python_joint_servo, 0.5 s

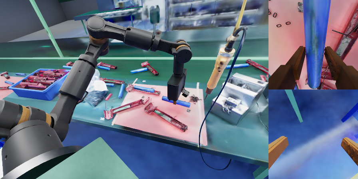R joints 116 -88 74 75 -9 -50 -157, 571 -439 -232, 66 -3 -75, -4 -100 1, 72. L joints -39 71 36 -85 -120 69 24, 564 276 80, 0 0 -100, -97 -23 0, 26. Base. Head 46 42. Camera 127 39 554, 49 62 -61, 70 -70 -15
right.servo_j([2.022, -1.537, 1.299, 1.315, -0.165, -0.867, -2.747])
right.gripper.move(0.072)
left.servo_j([-0.678, 1.242, 0.625, -1.490, -2.097, 1.203, 0.421])
left.gripper.move(0.026)
base.move(0.000, 0.000, 0.000)
head.move(0.808, 0.732)

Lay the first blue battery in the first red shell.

left.servo_j([-0.690, 1.158, 0.612, -1.724, -1.992, 1.147, 0.512])
left.gripper.move(0.021)
base.move(0.000, 0.000, 0.001)
